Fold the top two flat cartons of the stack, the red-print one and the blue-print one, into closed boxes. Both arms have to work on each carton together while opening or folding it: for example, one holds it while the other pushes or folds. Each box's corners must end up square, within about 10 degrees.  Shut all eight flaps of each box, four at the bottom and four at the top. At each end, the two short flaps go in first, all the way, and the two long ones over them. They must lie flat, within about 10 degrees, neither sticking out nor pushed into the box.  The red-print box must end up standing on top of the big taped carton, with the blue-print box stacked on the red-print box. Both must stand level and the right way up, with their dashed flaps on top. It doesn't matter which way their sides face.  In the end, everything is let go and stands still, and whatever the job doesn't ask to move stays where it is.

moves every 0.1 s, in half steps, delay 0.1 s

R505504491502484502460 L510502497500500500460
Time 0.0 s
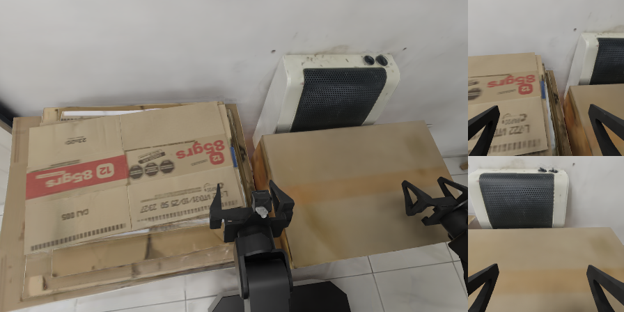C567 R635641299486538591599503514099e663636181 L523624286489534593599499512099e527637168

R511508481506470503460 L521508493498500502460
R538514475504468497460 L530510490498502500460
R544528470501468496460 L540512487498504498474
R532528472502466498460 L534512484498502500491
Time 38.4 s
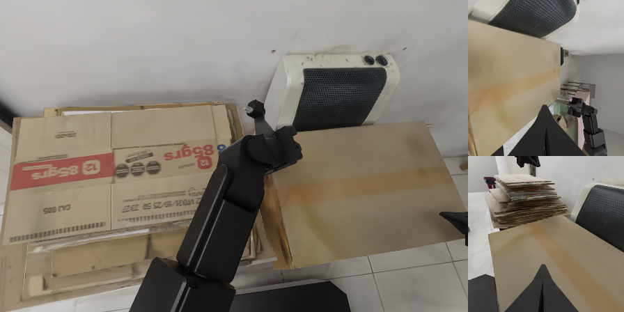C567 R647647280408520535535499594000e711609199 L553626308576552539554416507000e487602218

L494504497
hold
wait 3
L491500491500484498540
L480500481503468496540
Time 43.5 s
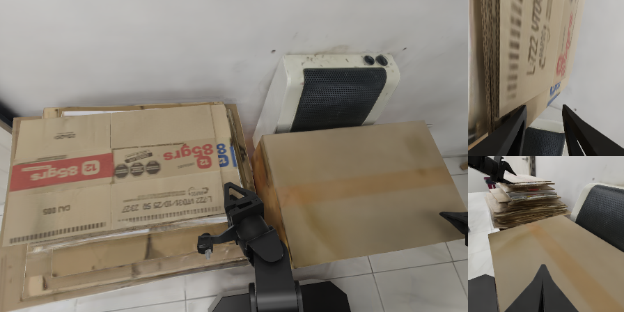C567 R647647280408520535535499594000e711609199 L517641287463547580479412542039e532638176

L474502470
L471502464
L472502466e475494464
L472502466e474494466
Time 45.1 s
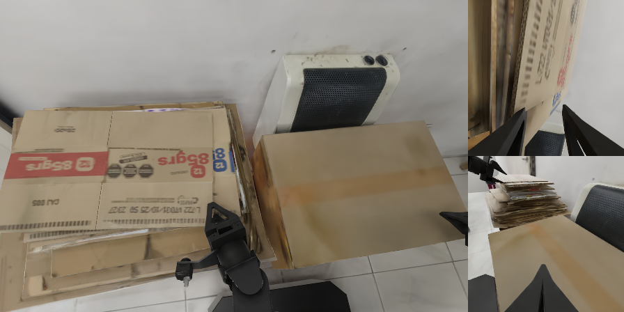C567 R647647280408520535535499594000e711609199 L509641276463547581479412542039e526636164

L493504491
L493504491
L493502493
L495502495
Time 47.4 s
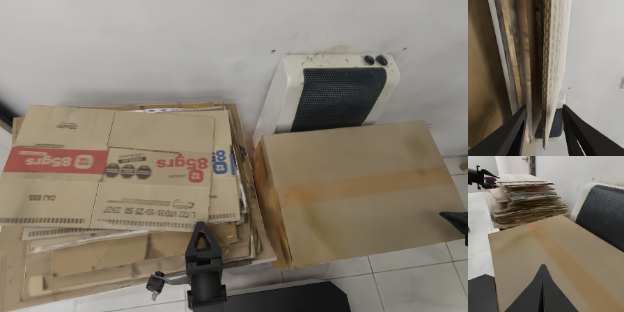C567 R647647280408520535535499594000e711609199 L503646268485528595496404528039e511627146

L516460530512504500500
L515468522510504499500
L515472520508504499500
L515472520508504499500
L515470520510504499500
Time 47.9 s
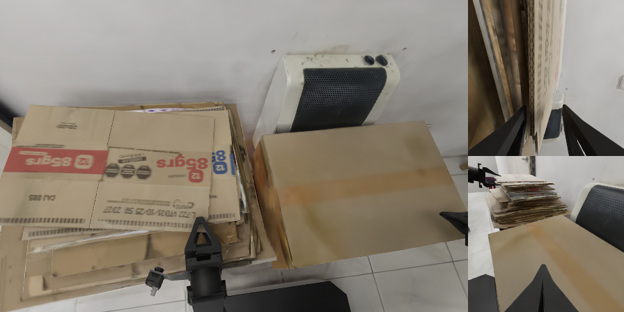C567 R647647280408520535535499594000e711609199 L503644270485527595497404526039e511628147

L514474518508504499500
L511484512
L507492507
L506496503
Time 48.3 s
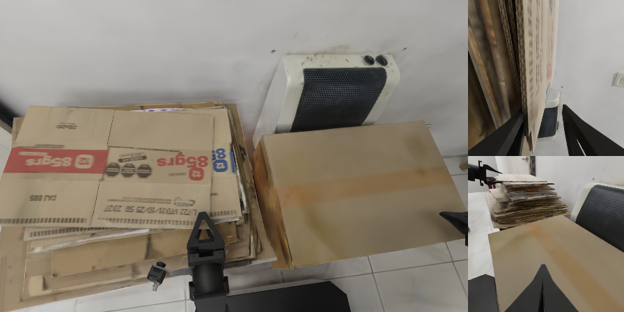C567 R647647280408520535535499594000e711609199 L504641272486524596497403523039e511628149

hold
hold
L500504500500500500461
L500508498502500502461
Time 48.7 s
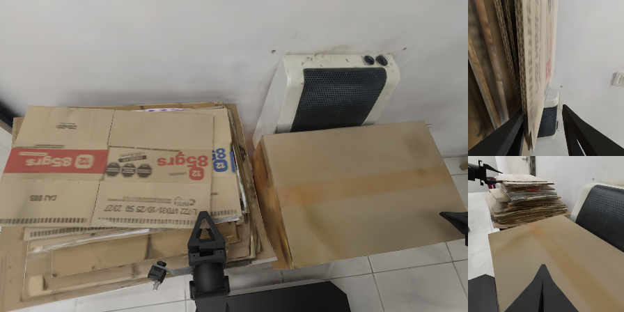C567 R647647280408520535535499594000e711609199 L504640272486523596497403523033e511628149

L499512496502500502475
L497522494499500504495
L495522491497498504495
L495520491496498501495
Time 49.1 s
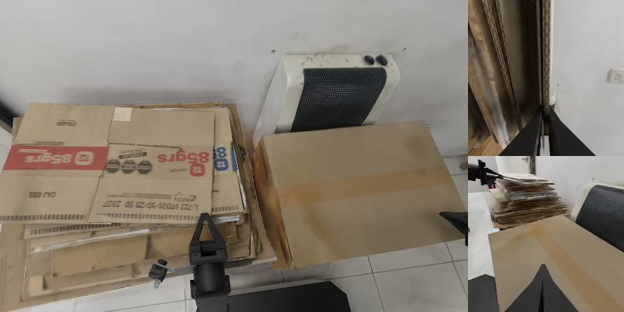C567 R647647280408520535535499594000e711609199 L505639273487519597499402519006e511628149

L497516492
L495516491
L495516491
L495516493
L497516494
L497514494
L497514494
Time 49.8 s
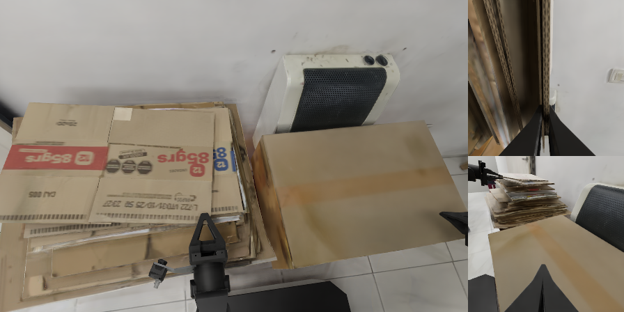C567 R647647280408520535535499594000e711609199 L505640273487519597499402519006e511628149

L499512494
L499510494
L499508496
L500506498
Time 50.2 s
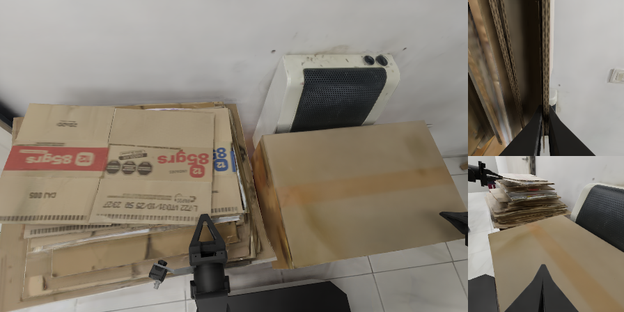C567 R647647280408520535535499594000e711609199 L505641273487520597499402520006e511628149

L500504498
hold
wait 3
L500500500500500500535
L500500500500500500535
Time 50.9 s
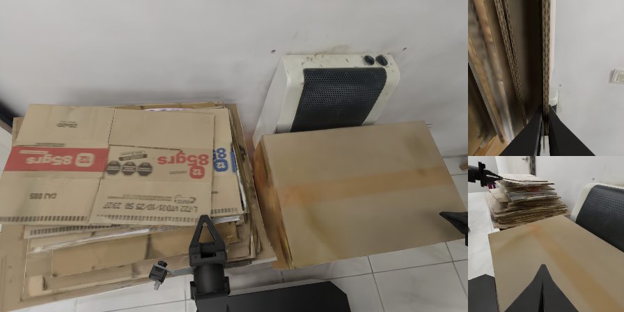C567 R647647280408520535535499594000e711609199 L504641272487520597499402520009e511628148

L502498502500500500528
L501492504502500500508
L501488504
L501488504
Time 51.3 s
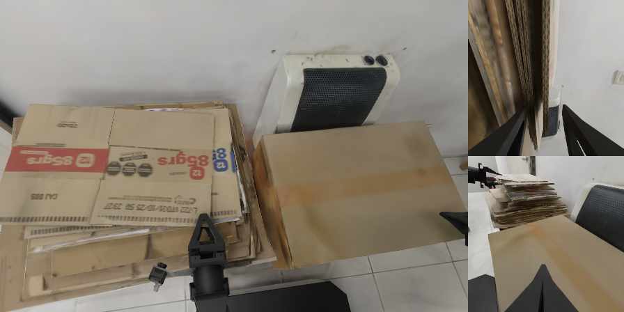C567 R647647280408520535535499594000e711609199 L504643272486522597499402522039e511628147

L503490504
L505484476
L509476447
L512472423
L507482445
L472484480500498500500
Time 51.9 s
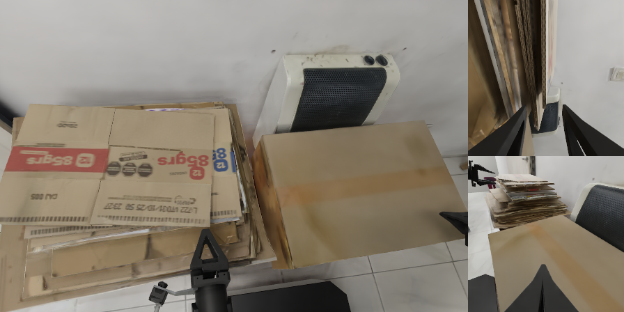C567 R647647280408520535535499594000e711609199 L506641262486523596500403523039e512625140

L437484502500496500500
L425486504499494504500
L418490507497492506500
L418498507496492501500
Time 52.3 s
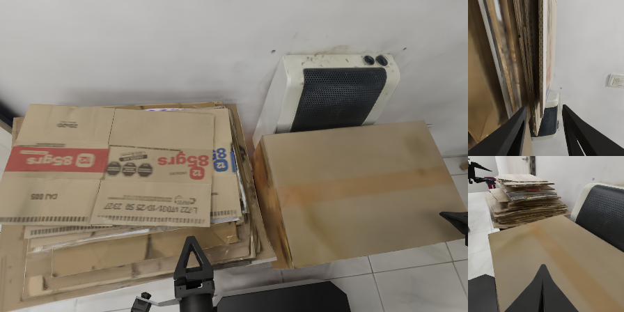C567 R647647280408520535535499594000e711609199 L497639260483523596498403523039e510623137

L423496506497494504500
L419494505497492506500
L417496505496492501500
L421494505498494502500
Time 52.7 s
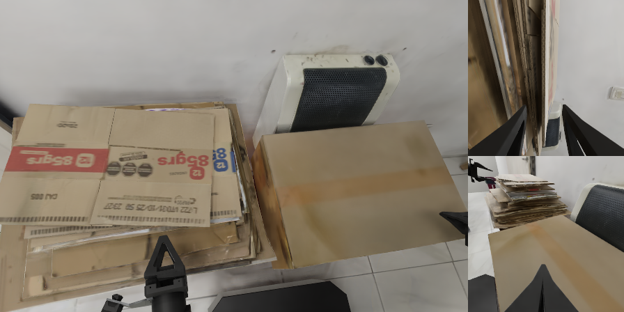C567 R647647280408520535535499594000e711609199 L484640260479526594498404526039e505621138

L416492507497492506500
L421496505496492503500
L425494506498494502500e483500520
L447492505e496504518
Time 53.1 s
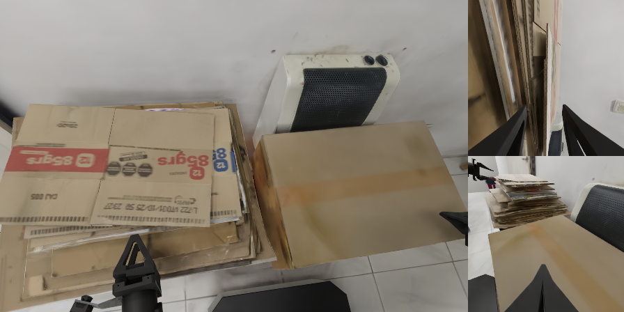C567 R647647280408520535535499594000e711609199 L471640260475528593498404529039e500620140

L453494504500492502500
L461498505
L459496505498496502500
L461494505
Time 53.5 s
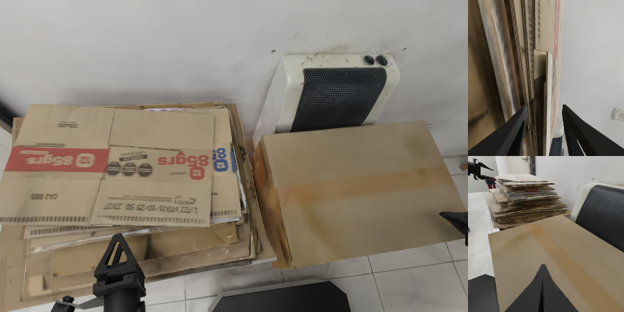C567 R647647280408520535535499594000e711609199 L464640260473530592497405530039e500620142

L465488505e494502513
L469488506500496502500e498506514
L471490506502494502500
L479494507
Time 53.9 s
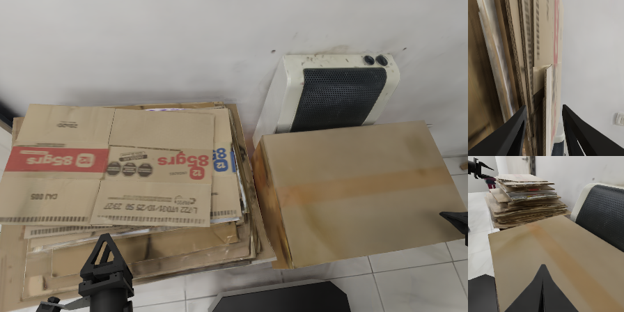C567 R647647280408520535535499594000e711609199 L459639260471530591498405531039e498620144

L475496503
L477494503500498500500
L483490506
L487488508
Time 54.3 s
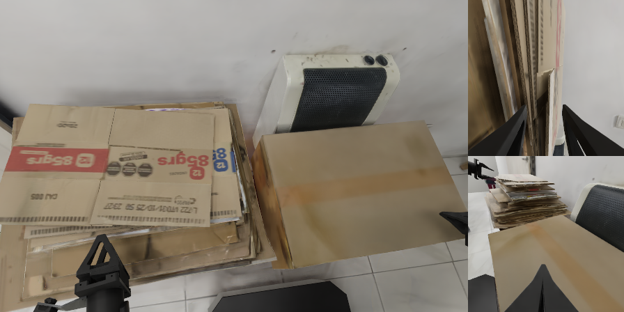C567 R647647280408520535535499594000e711609199 L458641259470531590498405531039e498620144

L489488507
L489490507
L489490507
L489492505
L494496501
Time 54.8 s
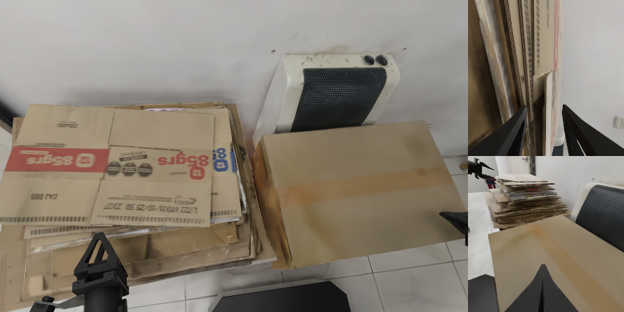C567 R647647280408520535535499594000e711609199 L456639260470530591498405531039e498620145

hold
hold
hold
L493500521502504500500
L484500542504508501500
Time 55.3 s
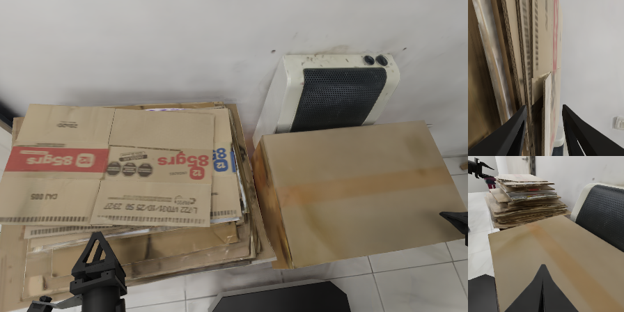C567 R647647280408520535535499594000e711609199 L456639261470530591498405531039e497620146

L481500548504506501500
L488504541504502501500
L496506532
L498504530502500498500
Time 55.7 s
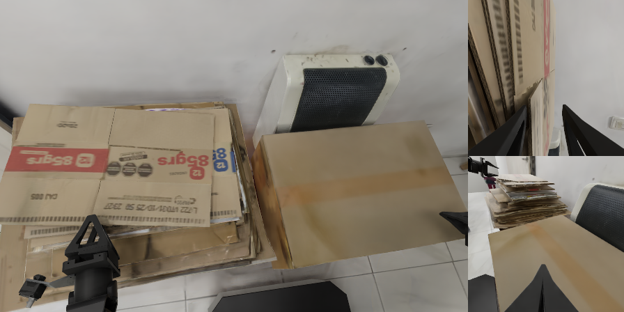C567 R647647280408520535535499594000e711609199 L452638269473526593499404527039e494620153

L499496524
L500502518
L502506516
L502506518
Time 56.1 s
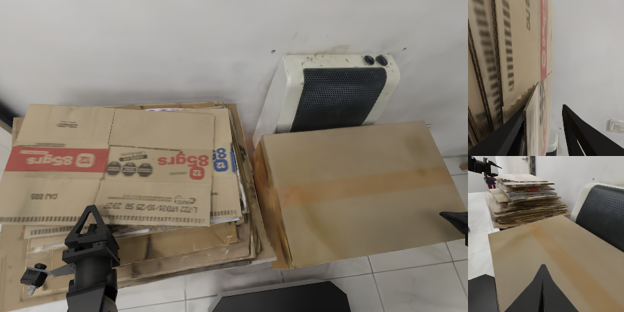C567 R647647280408520535535499594000e711609199 L451638273473525593498403525039e493621157

L500502518
L500504516
L498504516
L500502514
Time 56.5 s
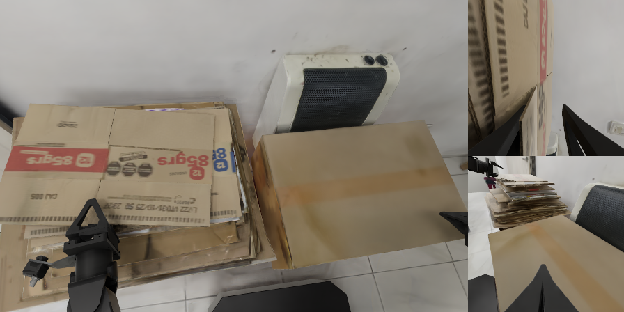C567 R647647280408520535535499594000e711609199 L451638276473525593498403525039e493621160

L501502508
hold
hold
hold
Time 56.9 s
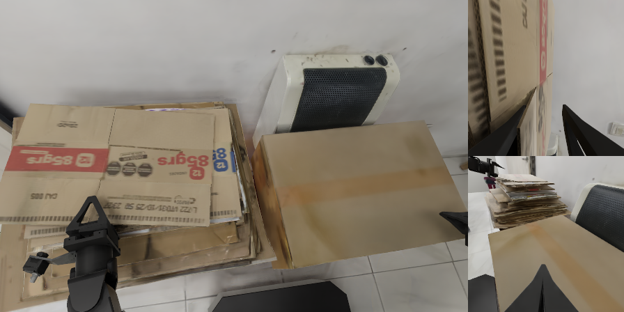C567 R647647280408520535535499594000e711609199 L451638277473525593498403525039e493621161

hold
L502508502502500502461
L502514500504500501461
L502520498504500499475
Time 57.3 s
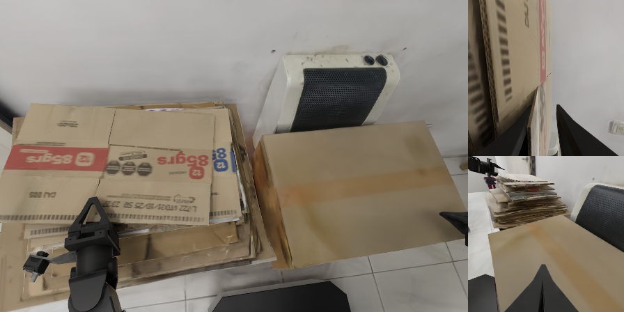C567 R647647280408520535535499594000e711609199 L450638277473524593500403525016e493621161

L504520501504500499495
L506524501
L508526501503500496500
L508518501
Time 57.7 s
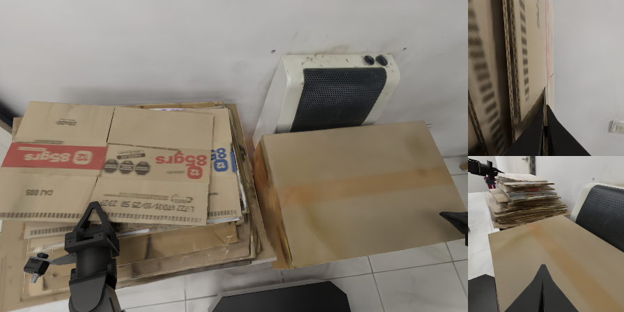C567 R647647280408520535535499594000e711609199 L449640277473521594501402522002e493621161

L508514501
L510508503
L510506503
L508504503
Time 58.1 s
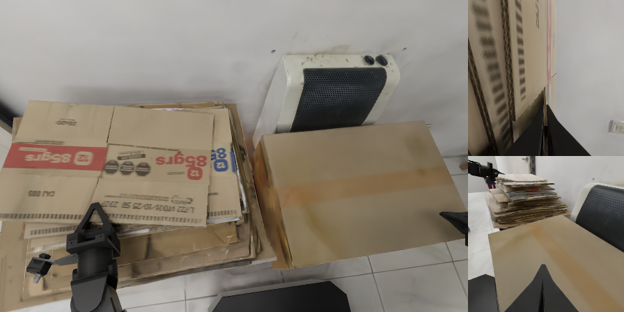C567 R647647280408520535535499594000e711609199 L449642277473521594500402522002e494622162

L510504503
L510504503
L508504501
L504502501
L504502501
L504502501
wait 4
L500474500496500499499
L498448500494500501499
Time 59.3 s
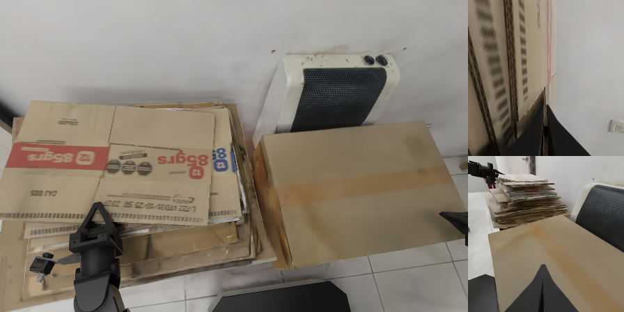C567 R647647280408520535535499594000e711609199 L450642277473522594499402522002e494622162

L484412500
L472384498
L450364497505500509499
L441360500507500509499
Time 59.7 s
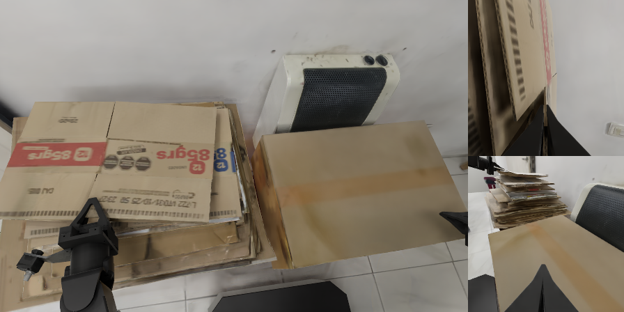C567 R647647280408520535535499594000e711609199 L450632277474527593497404527002e490619162

L429368503507500507499
L421374503505500505499e456464528
L407388500503498504499e457462533
L397398500507494505499
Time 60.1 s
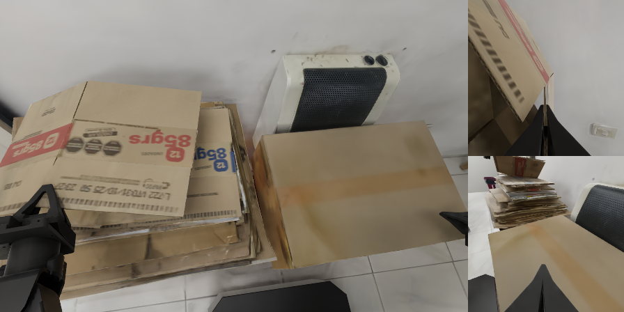C567 R647647280408520535535499594000e711609199 L439611278476526594499404526002e481611164

L396430494501494504499
L402454491500494502499
L416470491e473468523
L437482489e485480518
